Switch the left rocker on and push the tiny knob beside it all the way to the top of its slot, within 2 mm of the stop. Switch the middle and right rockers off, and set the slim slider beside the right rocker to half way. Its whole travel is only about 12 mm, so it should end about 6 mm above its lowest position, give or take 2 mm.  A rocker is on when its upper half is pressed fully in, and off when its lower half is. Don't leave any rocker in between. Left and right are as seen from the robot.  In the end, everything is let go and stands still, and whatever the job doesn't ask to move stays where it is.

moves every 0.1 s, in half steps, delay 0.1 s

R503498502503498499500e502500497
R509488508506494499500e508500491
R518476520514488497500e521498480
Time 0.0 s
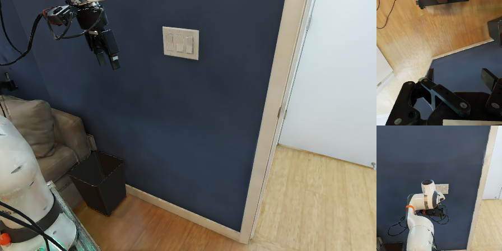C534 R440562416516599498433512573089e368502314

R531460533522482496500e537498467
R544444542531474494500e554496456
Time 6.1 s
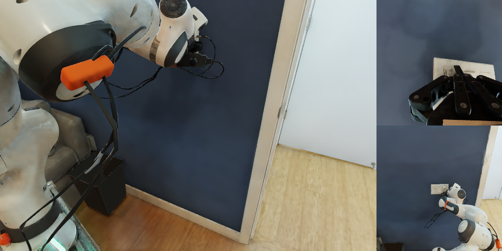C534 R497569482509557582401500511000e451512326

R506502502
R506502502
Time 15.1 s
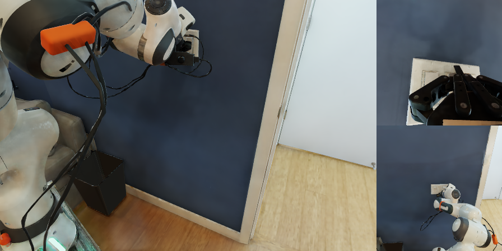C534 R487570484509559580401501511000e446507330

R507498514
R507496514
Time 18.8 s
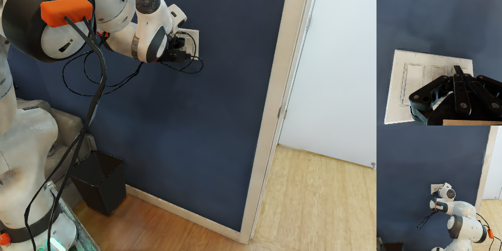C534 R482567490511557581401501513000e442504335

R502460504
R502454504
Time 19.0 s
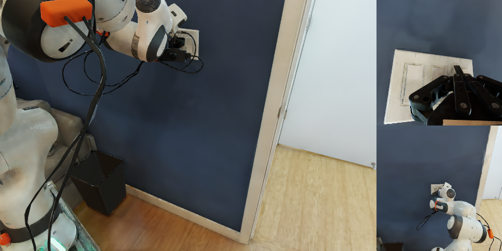C534 R482567490510558581401501512000e442504335

R502452504
R503452502
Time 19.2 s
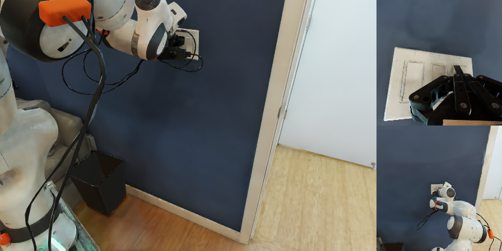C534 R481566490510558581401500512000e442504335

R503450502
R503450502
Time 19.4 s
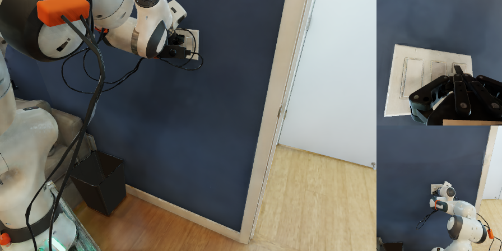C534 R481564491510558581401500512000e441504335

R505450503
R506450502
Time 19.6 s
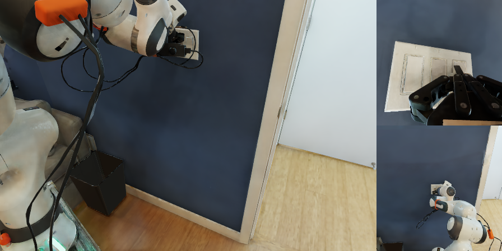C534 R481563491510558581401500512000e441504334

R502462497
R500472490
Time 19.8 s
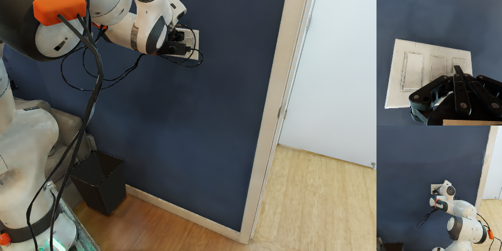C534 R481562491510558581401500512000e441504334

R492474487
R487472484
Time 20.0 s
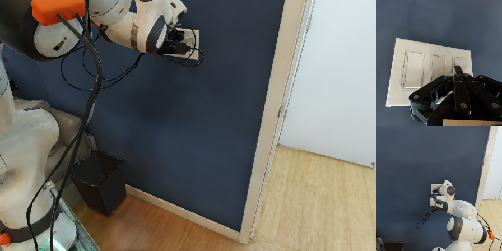C534 R481561490510558581401500513000e441504334

R481472489
R476482493
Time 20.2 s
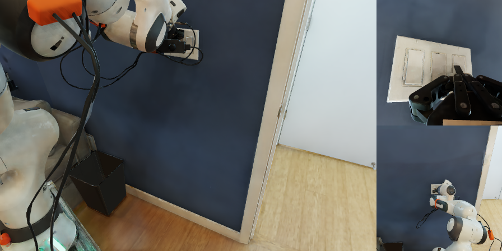C534 R481559490511557581401501513000e440503333

R481494492
R485500494
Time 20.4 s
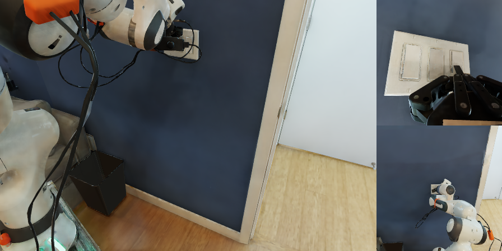C534 R480558491511557582401500513000e439503333

R488500497
R491502499
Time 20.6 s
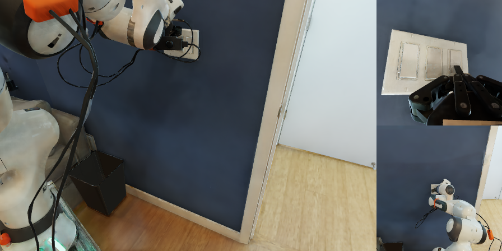C534 R479557491511557582401501513000e439503333

R493500500
R494500501
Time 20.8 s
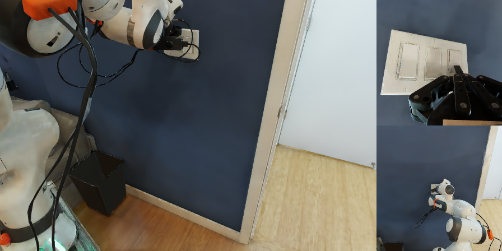C534 R479557491511557581401501513000e439503333

hold
R499498502
